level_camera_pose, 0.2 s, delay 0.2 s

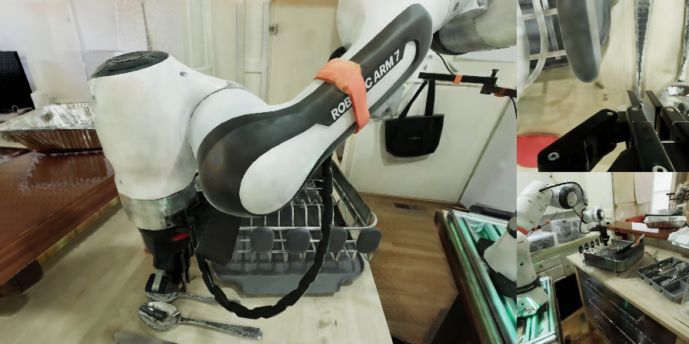R -115 354 293, 0 99 14, -14 14 -98, 14. Camera 397, 2 44 90, 100 -3 0
R471588323500599514486514402014

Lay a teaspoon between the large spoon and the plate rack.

R472557313509600501485502401058
